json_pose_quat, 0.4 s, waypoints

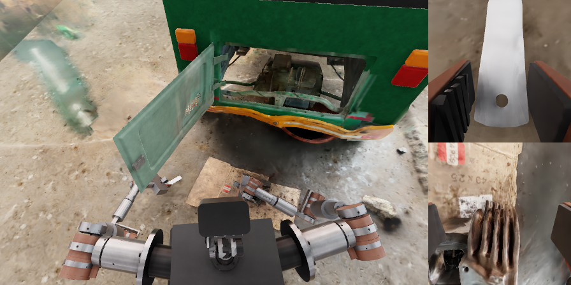R 415 -147 205, 58 -4 -82, 77 -31 56, 72. L 521 332 41, 35 -51 -79, -82 -57 1, 33. Camera -132 20 1477, 56 -1 -83, -6 -100 -2
{"right": {"position": [0.415, -0.147, 0.205], "rotation": [0.193, 0.776, 0.554, 0.233], "gripper": 0.072}, "left": {"position": [0.521, 0.332, 0.041], "rotation": [0.154, 0.840, -0.435, 0.286], "gripper": 0.033}}

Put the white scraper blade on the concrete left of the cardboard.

{"right": {"position": [0.396, -0.174, 0.204], "rotation": [0.232, 0.774, 0.542, 0.234]}, "left": {"position": [0.522, 0.332, 0.036], "rotation": [0.154, 0.840, -0.434, 0.286], "gripper": 0.000}}
